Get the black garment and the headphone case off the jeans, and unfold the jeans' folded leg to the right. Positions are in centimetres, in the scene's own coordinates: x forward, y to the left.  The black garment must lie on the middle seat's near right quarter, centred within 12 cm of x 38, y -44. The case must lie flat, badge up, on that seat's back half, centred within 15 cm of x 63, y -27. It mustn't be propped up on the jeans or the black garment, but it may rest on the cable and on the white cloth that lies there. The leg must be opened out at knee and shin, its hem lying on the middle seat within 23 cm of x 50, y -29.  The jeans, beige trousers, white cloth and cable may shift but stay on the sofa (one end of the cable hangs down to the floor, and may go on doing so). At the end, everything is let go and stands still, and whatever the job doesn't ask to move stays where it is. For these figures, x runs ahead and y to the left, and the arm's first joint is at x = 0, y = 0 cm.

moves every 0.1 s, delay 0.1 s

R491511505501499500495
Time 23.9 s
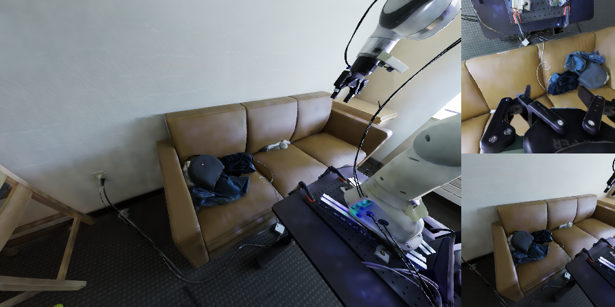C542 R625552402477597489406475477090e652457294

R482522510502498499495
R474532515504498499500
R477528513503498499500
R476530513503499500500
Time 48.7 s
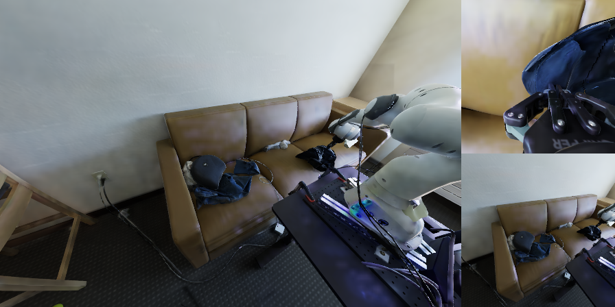C542 R726681478498598521416510447008e678551381

R501503497
R501503497
R501503497
R501502497
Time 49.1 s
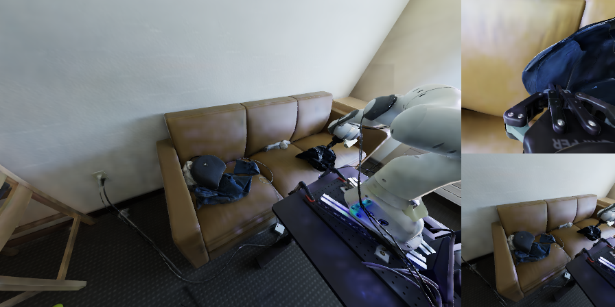C542 R726682478499598520416510447008e678552381

R501502497
R501502497
R501502497
R501502497
R501502497
R501502497
R501502498
R501502498
R501502498500501501529
R501502498500501501529
R501502498500501501527
R499499501501500501518
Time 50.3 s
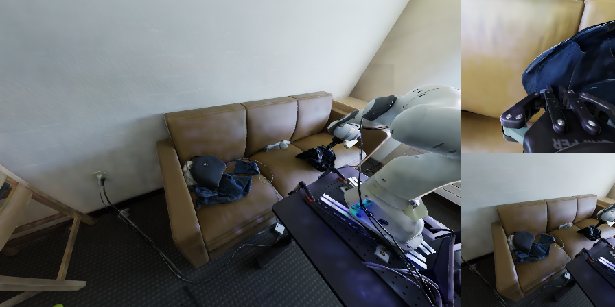C542 R727683476499598519416509447027e678552381

R499495504501500501509
R498493506
R498493506
R498494504
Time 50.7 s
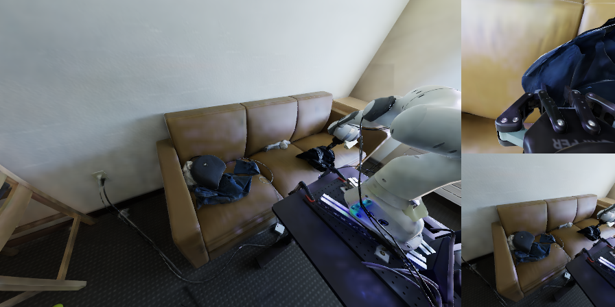C542 R727683477499598520416510447037e678553381

R497496502
R497497500
R498498499
R498498498
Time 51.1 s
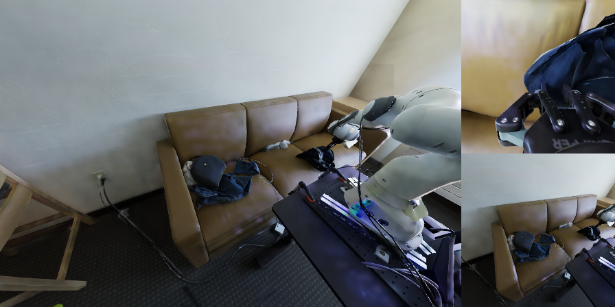C542 R727683478499598521415510448037e678553381

R499499498
R498499498
R499499498
R499499498
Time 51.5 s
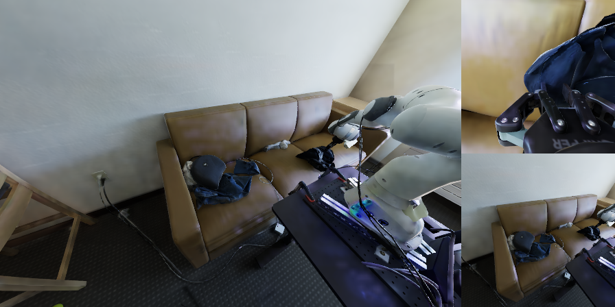C542 R727682478498598520415510448037e678553381

R499500498
R499500498
R499500498
R499500498
hold
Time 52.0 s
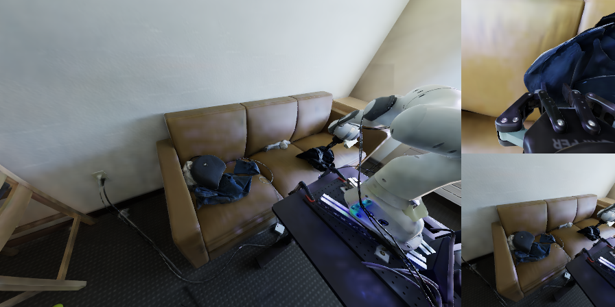C542 R727682478498598520415509447037e678552381

hold
hold
hold
hold
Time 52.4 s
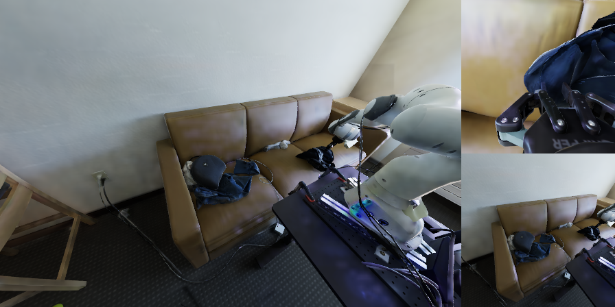C542 R726682477498598520416509447037e678551381

hold
R496478496
R492455492
R484436487
R477424481
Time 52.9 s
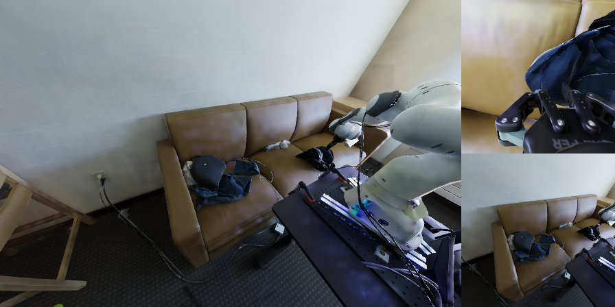C542 R726675477499598521416510447037e679542381

R462428472499497500500
R449437463498495500500
R442459458497493499500
R442475458496492499500
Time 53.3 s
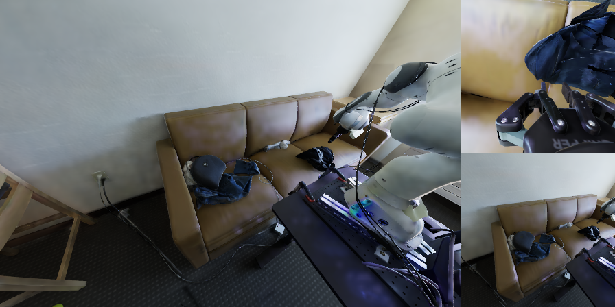C542 R715655473497598520418509443037e677518381

R448484464497492498500
R465489476498494497500
R470490481499494497500
R470489484500494496500
